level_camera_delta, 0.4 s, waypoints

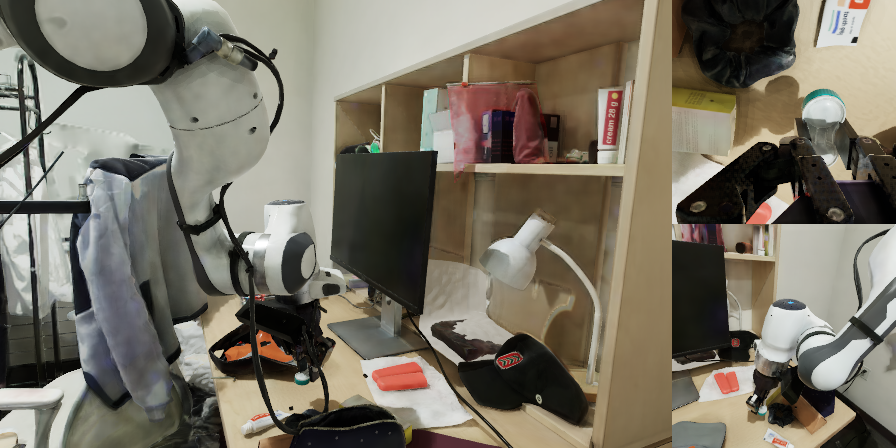R -45 396 740, 11 98 17, -80 -1 60, 25. Camera 472, 0 14 99, 100 -2 0

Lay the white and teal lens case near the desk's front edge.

R410511488500508497490
